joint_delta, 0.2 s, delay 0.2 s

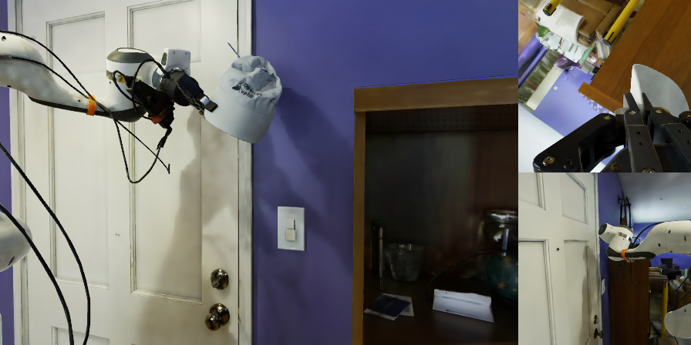R joints -60 -37 39 -117 -39 101 44, 364 -247 15, -19 -87 -46, 83 11 -55, 7. Camera -168 -707 -109, 84 54 -3, 54 -84 0

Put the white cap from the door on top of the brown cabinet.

R430629486630362526319493
